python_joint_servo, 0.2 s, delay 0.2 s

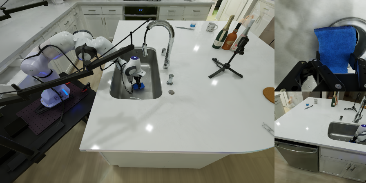R joints -52 61 14 -88 -31 152 22, 541 -428 -225, 5 -9 -100, 65 76 -3, 58. Camera -209 -915 705, 55 37 -75, 56 -83 0
arm.servo_j([-0.903, 1.069, 0.247, -1.535, -0.538, 2.655, 0.378])
arm.gripper.move(0.058)

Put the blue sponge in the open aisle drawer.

arm.servo_j([-0.935, 0.676, 0.299, -1.913, -0.502, 2.675, 0.498])
arm.gripper.move(0.018)
